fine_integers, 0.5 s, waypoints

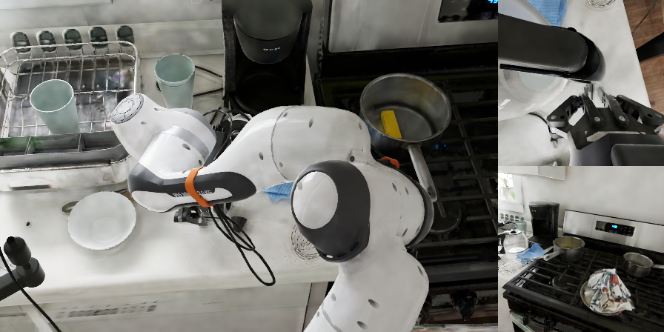R 489 183 16, -3 -33 -94, -99 11 -1, 31. Camera -202 42 1183, 58 4 -82, 7 -100 0
48856,18345,1643,19228,-21387,3336,3050

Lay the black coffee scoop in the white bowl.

48863,18616,1404,19268,-21364,3284,3014
